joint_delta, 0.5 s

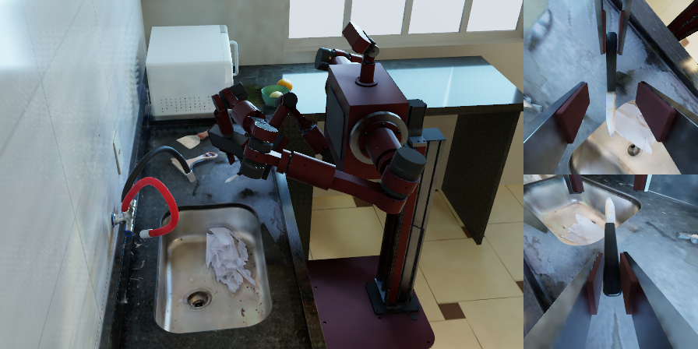R joints 104 -112 -81 -131 18 108 -44, 362 -118 244, 57 54 -61, 69 -73 0, 16. L joints -17 105 13 -62 -129 74 64, 409 -69 285, -21 -22 -95, -71 70 0, 49. Camera 502 1559 1351, -9 -82 -56, -99 11 0

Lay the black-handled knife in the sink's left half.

R499499495503500496499484 L512504507491508484496501
